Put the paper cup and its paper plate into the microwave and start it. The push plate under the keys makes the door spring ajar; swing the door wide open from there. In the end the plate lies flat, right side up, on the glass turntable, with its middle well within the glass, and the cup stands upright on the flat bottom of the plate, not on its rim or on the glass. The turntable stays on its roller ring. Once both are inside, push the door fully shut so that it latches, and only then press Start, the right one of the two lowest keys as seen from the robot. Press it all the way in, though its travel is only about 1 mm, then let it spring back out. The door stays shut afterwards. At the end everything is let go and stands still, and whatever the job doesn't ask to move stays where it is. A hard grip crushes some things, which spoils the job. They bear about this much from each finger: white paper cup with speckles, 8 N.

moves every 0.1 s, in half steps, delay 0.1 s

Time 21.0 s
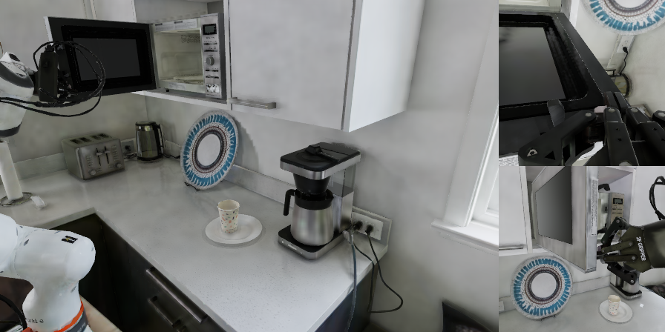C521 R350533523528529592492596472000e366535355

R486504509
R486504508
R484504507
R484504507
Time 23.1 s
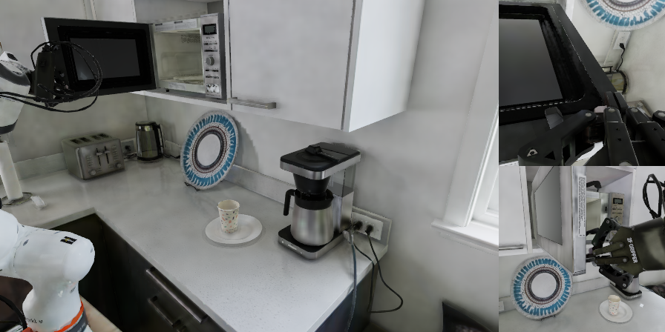C521 R346534526528532591491595470000e365533358

R578536466495516502500
R571534465495514502500
R572544468497516503500
R575552473497518503500
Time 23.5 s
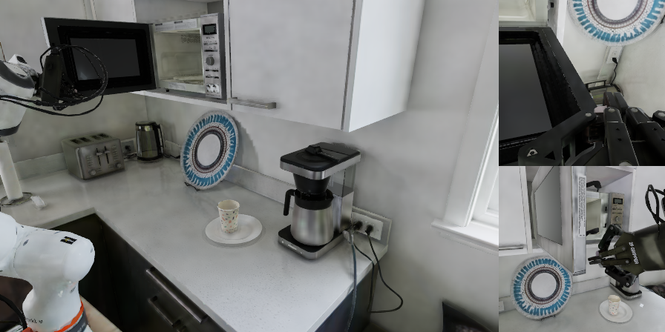C521 R355538524534535587488594467000e365534356

R571554478499518504500
R574560486500522504514
R574566492500524504500
R574570496500526504500
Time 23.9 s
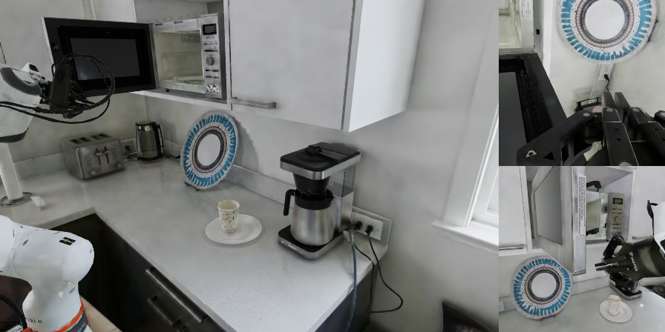C521 R365546522541538583484592466008e363535355

R572574502503526503495
R571572506504526501493
R570574508504526501495
R550554509504518500500
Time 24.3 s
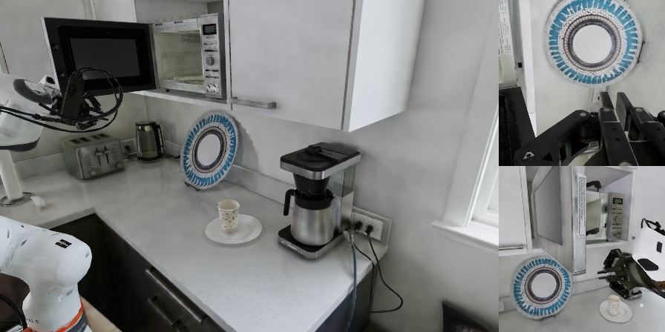C521 R376557522551541576477591466008e358536357

R550554511504516501500
R551558513504518501500
R558568516504520501500
R546554514502516501500
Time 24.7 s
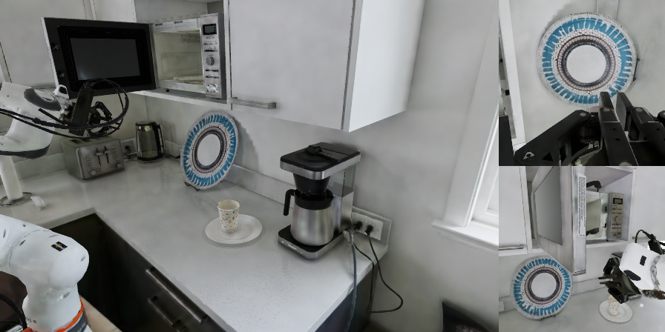C521 R384565523558542570473591468008e354535361

R548556514502516501506
R550560515504518501506
R559568514504522500505
R545556511503516499500
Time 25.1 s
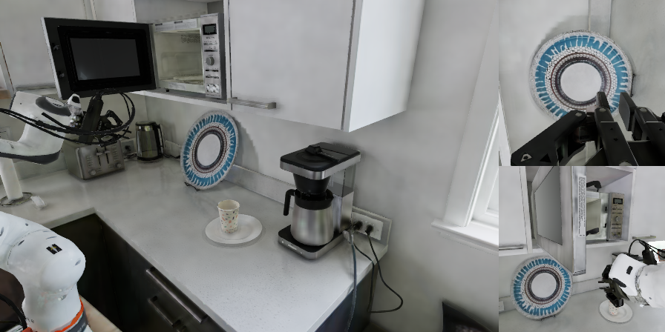C521 R391574525564543563469590470014e351534367

R545558511502516501500
R548560510502518501500
R556570511502522501500
R543554510503516499500
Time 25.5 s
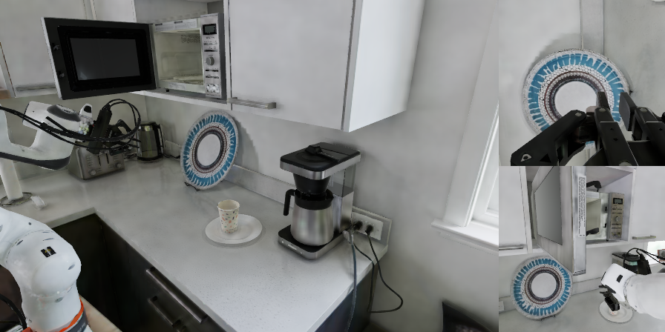C521 R399583526570545556465589472014e349533374

R544556513504516500506
R547558512504518500506
R553566512504522500500
R540552513502516501500
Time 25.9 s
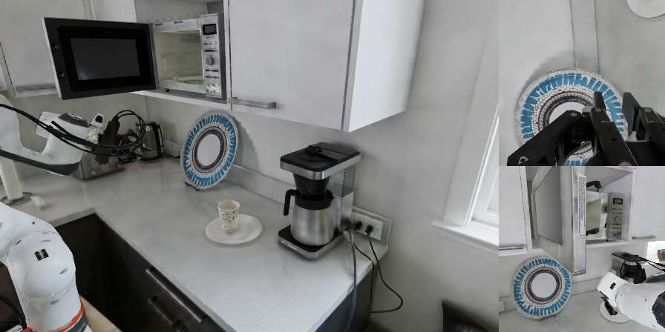C521 R407593525575545548462589476020e348532382

R539554515504516501500
R544558515504518501500
R551568513504522500500
R537554514504516500500
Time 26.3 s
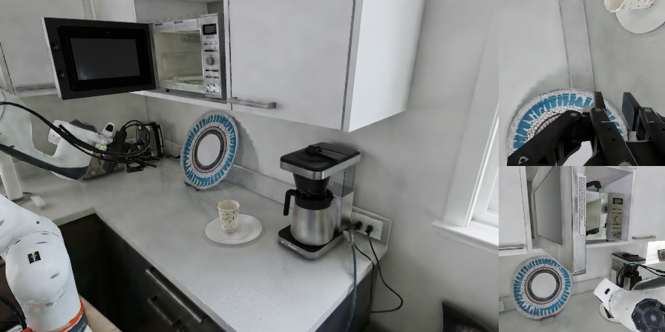C521 R414602525579546540459589479020e349530390

R537558514504516501500
R540562513504516501500
R547572512504520501500
R535558514504514501500
